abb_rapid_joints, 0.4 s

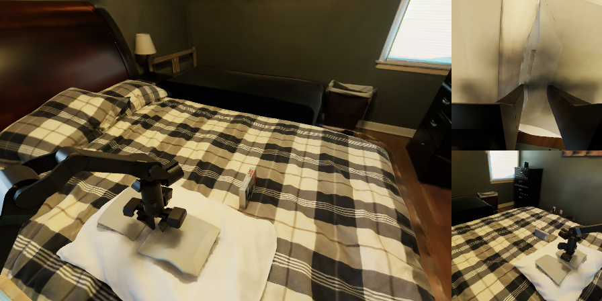R joints -9 130 94 -56 0 -23, 407 -67 94, -4 1 -100, 24 -97 -2, 26. Camera 101 -466 697, 74 38 -55, 47 -89 1
MoveAbsJ [-9.4,130.3,93.8,-56.0,-0.1,-23.1], vmax, fine, tool0;
g_MoveTo 25.6;

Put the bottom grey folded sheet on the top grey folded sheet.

MoveAbsJ [-9.4,128.0,96.8,-61.1,-0.2,-23.3], vmax, fine, tool0;
g_MoveTo 0.0;
